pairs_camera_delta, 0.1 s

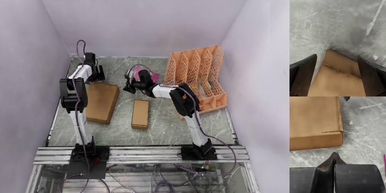R -137 -52 1057, -92 -5 38, 26 -81 53, 0. L -341 -107 1096, -18 6 98, 96 -22 19, 84. Camera 943, 4 -52 -85

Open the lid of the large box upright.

R: position x=-13 y=-3 z=+8 rotation rx=+0.8 ry=-0.1 rz=+1.3 | L: grip=-1
